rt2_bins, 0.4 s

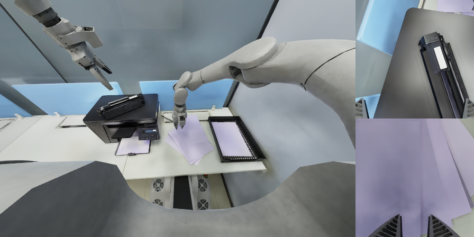R 369 13 62, 6 1 -100, -18 98 0, 32. L 399 387 431, 31 -15 -94, -91 -34 -25, 119. Base. Head 0 47. Camera -114 25 678, 68 0 -73, 0 -100 0

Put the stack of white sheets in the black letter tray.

0 129 130 120 128 128 128 183 128 128 128 128 128 128 2 128 128 128 128 128
